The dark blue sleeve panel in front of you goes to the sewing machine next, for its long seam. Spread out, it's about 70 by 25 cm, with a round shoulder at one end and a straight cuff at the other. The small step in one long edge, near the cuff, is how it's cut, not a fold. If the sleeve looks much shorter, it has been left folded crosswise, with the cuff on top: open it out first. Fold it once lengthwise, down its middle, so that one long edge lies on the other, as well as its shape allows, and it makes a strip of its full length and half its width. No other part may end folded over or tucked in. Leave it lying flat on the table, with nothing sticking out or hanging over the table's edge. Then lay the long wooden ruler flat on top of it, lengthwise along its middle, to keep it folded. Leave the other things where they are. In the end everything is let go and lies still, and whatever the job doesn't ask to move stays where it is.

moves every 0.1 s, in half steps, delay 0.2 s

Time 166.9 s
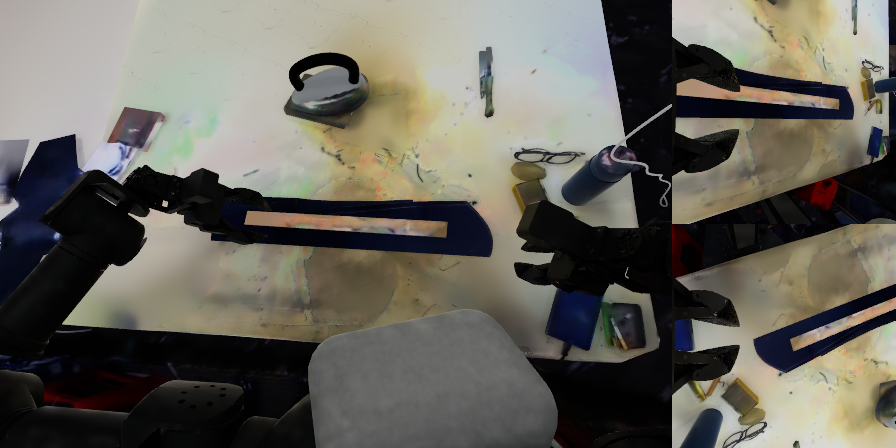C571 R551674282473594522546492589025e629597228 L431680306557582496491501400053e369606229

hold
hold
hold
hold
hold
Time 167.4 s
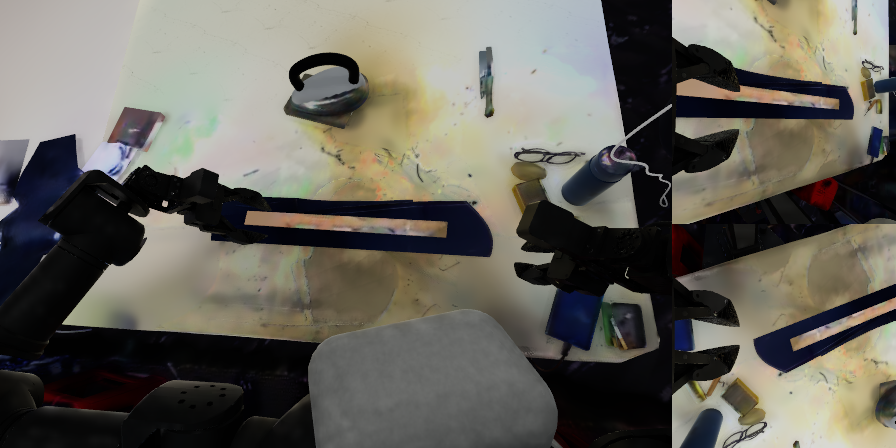C571 R551674282473594522546492589025e629597228 L431680306557582496491501400053e369606229

hold
hold
hold
hold
hold
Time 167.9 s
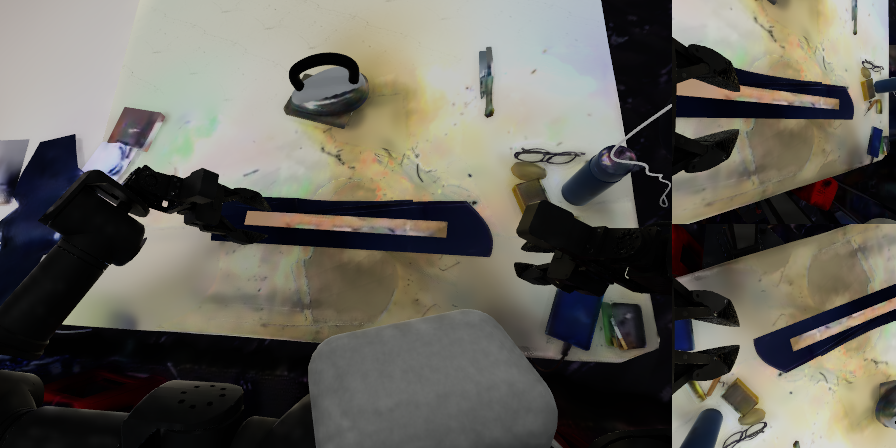C571 R551674282473594522546492589025e629597228 L431680306557582496491501400053e369606229

done
